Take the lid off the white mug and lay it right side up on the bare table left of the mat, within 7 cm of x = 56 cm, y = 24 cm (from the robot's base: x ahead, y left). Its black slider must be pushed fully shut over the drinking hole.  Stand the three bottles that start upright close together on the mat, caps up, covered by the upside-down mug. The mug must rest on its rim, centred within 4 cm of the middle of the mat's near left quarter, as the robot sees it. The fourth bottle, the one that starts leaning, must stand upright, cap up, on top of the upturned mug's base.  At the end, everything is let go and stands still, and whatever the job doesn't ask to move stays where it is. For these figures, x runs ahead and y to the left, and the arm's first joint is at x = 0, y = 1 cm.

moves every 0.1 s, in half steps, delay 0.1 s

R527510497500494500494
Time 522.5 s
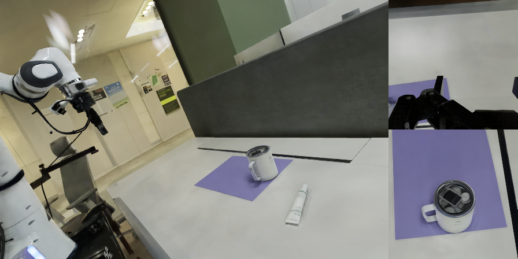C511 R403514453511599507453499588088e335413351

R556522492498488502494
R583530490498482502500
R575528492498484502500
R580530495498484502495
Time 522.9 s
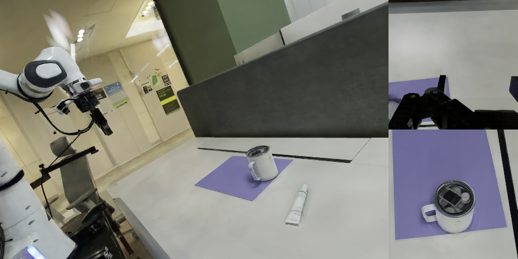C511 R408516451510599507449500586082e337412353

R584530498498480500495
R596530498498478500500
R577522503498482500500
R581522503498482500494
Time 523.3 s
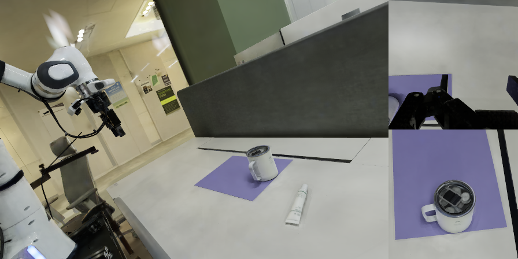C511 R418521449509599506442500582077e343408359

R587524504498480500494
R599528503498478500500
R581522503498484500500
R585524502498482502494
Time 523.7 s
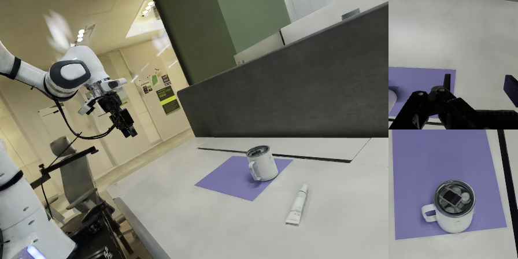C511 R428525448508599506436501577071e351406365

R589526503498480500494
R602528501498478500500
R583522502498482500500
R587526502498482500495
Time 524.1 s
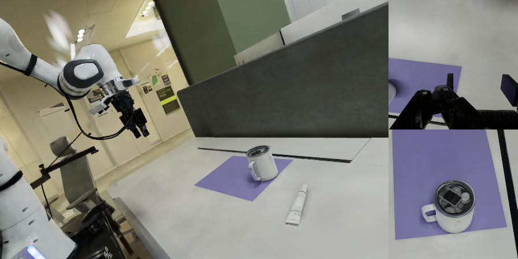C511 R438529446507600505430501571064e360405371

R593528502498480500495
R604530500498478500500
R586524500498482500500
R589526501498482500494
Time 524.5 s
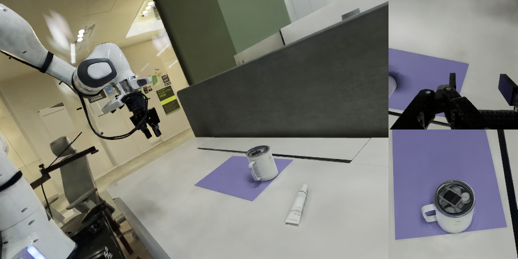C511 R449533445505600505424501565059e369405377

R594528500498480498494
R606532498498478498500
R586524498498482498500
R590528499498482498494
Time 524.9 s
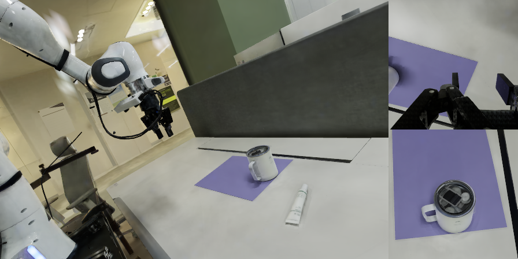C511 R459537444504600504419501559053e378406381

R596528500498480498494
R606532498498476498500
R588524498498482498500
R593528495498482498495
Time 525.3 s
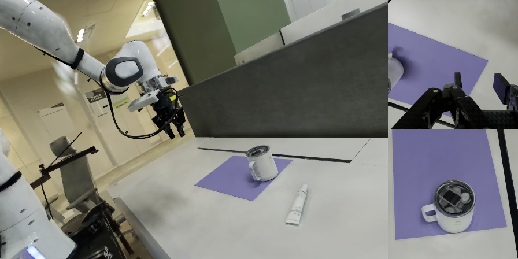C511 R469541443503600504415500552047e386408385

R596530496498480498495
R607532494498478498500
R588524497498482498500
R591528495496482499494
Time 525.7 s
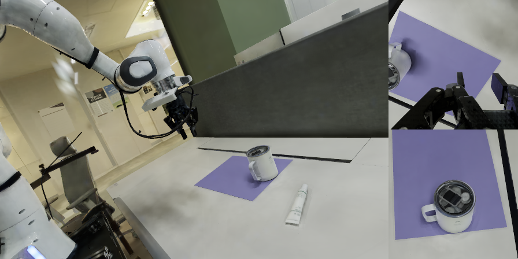C511 R480545442503600504411500545042e395412389

R593528495496480499494
R603530493496476499500
R583524493496482501500
R585526490496482501494
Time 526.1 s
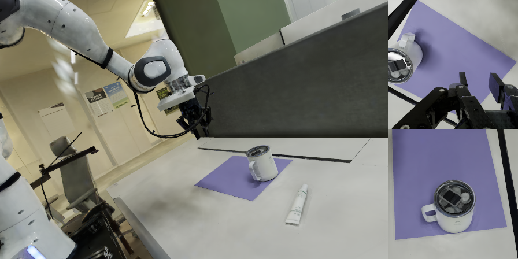C511 R491549441503600503407502538036e403417392

R589526491495480503494
R600528489495476503500
R581522491496482501500
R587526492496482501495
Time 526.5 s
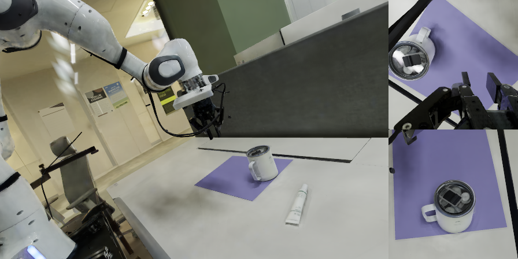C511 R501553439502600502405501530029e411422393

R589528493496480501495
R600530491495476503500
R581522491498482502500
R581526491498484502494
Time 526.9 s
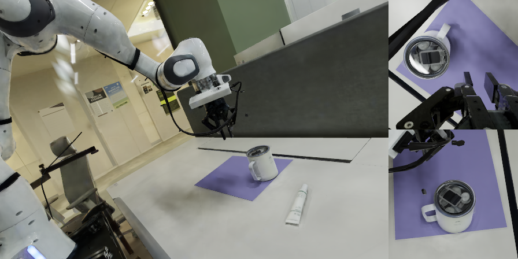C511 R512557438502600501402501522024e419429395

R576526494498484502494
R574526496496482501500
R564520498498486502500
R549524499498488502500
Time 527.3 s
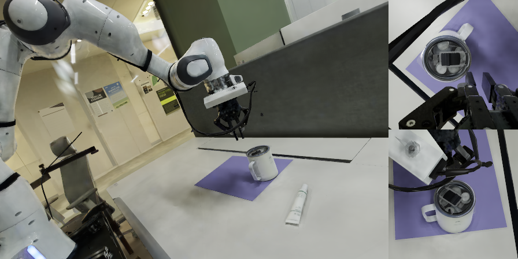C511 R520561436501600500401501515018e425435395

R536526501498492502500
R528524501498492502500
R524522501500494502500
R522518500
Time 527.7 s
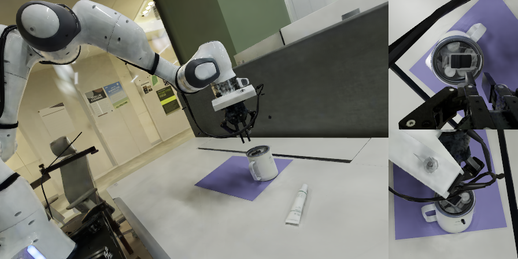C511 R524566436501600500401501513018e429440396

R523514498
R522512500
R522512500500494500500
R520508502
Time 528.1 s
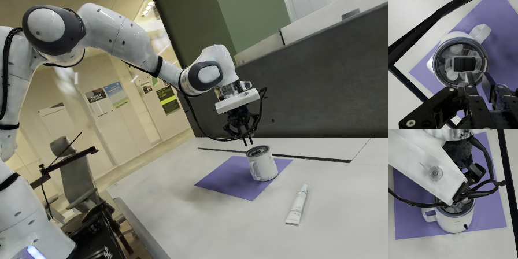C511 R525569436500600500401500512018e430443396

R518504501
R516500501
R516496501
R512496500
